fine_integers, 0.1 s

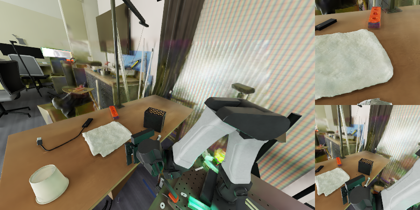R 398 170 26, 96 -13 -26, -15 -99 -4, 67. Camera 139 353 438, 56 -71 -43, -75 -65 12
39776,17005,2563,24398,-2225,18695,6691

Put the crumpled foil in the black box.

39529,15963,1274,24319,-2084,18387,6688
